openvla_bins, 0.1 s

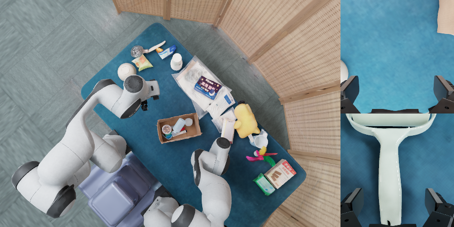R 247 320 1357, -4 54 84, -100 -5 -1, 70. L -136 -82 1137, -1 8 100, 21 98 -8, 85. Camera 1418, 0 -8 -100

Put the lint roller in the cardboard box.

128 128 130 128 128 128 198 128 128 128 128 128 128 254
